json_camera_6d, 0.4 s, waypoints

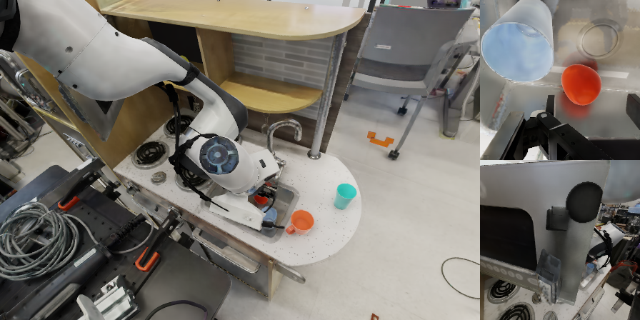R 54 99 719, 26 32 91, -91 -25 34, 75. Camera 602, -9 -65 -76
{"arm": {"position": [0.054, 0.099, 0.719], "rotation": [-0.335, 0.913, -0.231, -0.906, -0.245, 0.344], "gripper": 0.075}}

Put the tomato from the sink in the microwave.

{"arm": {"position": [0.066, 0.117, 0.752], "rotation": [-0.349, 0.909, -0.229, -0.898, -0.254, 0.358], "gripper": 0.075}}
